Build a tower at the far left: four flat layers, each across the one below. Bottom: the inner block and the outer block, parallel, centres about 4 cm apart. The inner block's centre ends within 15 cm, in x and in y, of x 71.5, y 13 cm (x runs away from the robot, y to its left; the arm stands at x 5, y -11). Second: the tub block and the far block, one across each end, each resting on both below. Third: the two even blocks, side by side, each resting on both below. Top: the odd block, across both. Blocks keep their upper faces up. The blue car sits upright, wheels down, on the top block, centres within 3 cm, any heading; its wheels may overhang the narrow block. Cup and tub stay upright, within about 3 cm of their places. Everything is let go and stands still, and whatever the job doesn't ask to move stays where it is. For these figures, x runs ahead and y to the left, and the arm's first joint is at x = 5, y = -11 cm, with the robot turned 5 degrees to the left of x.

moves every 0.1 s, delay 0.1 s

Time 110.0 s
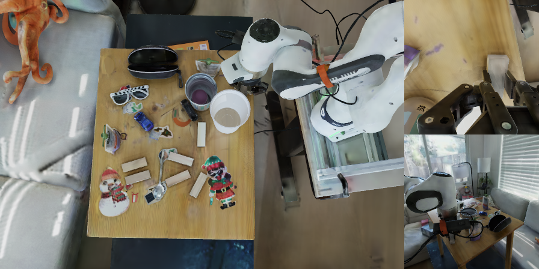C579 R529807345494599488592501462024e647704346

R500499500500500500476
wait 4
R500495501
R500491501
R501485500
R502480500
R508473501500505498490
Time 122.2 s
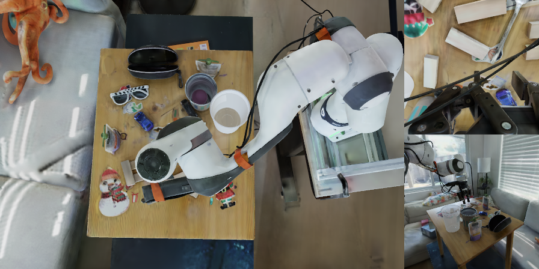C579 R473788295499597524401503484047e581706330

R551501521503509502500
R548502521503508502500
R537501515502506502500
R531503512502506502500
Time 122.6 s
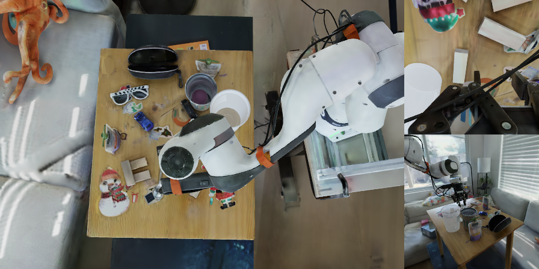C579 R486789302500596529400503491047e593701330

R526504509501506502500
R523506508501505502500
R520505506500505502500
R515502503500504502500
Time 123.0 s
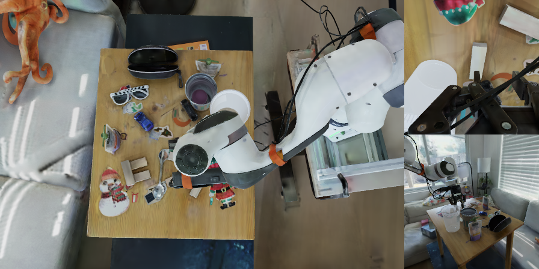C579 R493791306501595532400502496047e599699330

R511502501500504502500
R508502499500504502500
R506504499500504501500
R505505499501503501500
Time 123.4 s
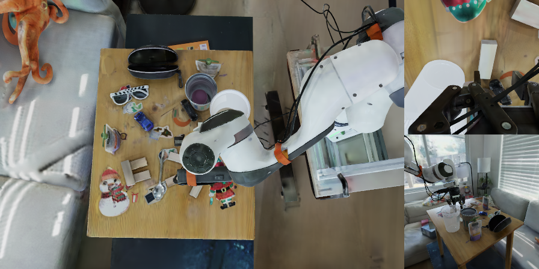C579 R496793307501594533400502499047e602699330

R504505499501503502500
R502503499501503502500
hold
R499497498
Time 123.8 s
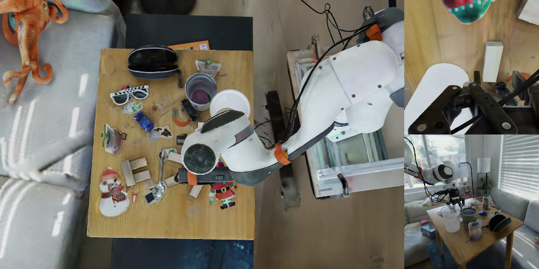C579 R497795308503594534400502502047e602699330

R498496498
R498495498
R499496498
R499497498
